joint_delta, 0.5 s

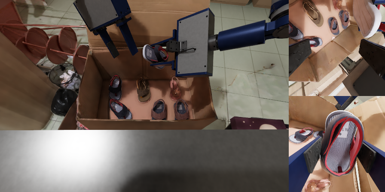R joints 15 59 -11 -110 81 32 -11, 441 -37 286, 34 73 -60, 88 -3 47, 54. L joints -21 89 7 -46 -145 99 -21, 447 67 299, -42 -39 -82, -39 -74 55, 84. Torso joints 391. Base. Head 0 63. Camera 119 0 628, 45 0 -89, 0 -100 0

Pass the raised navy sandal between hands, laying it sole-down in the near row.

R497478512521578507411459 L502502481504514506496501 B500500500 E500499
